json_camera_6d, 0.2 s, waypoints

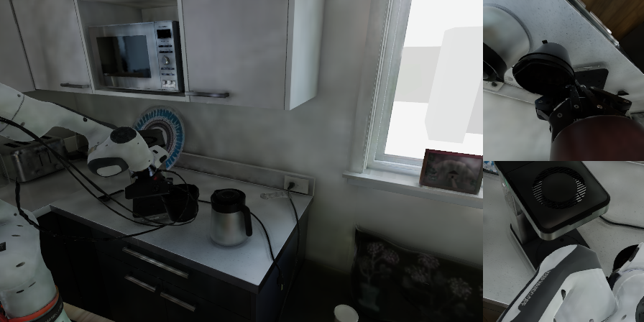R -303 127 1093, 11 59 80, -99 14 4, 5. Camera 696, -2 -93 -37
{"arm": {"position": [-0.303, 0.127, 1.093], "rotation": [0.085, 0.793, -0.603, -0.990, 0.137, 0.039], "gripper": 0.005}}

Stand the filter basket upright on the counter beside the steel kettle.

{"arm": {"position": [-0.302, 0.146, 1.115], "rotation": [0.094, 0.799, -0.594, -0.989, 0.145, 0.040], "gripper": 0.000}}
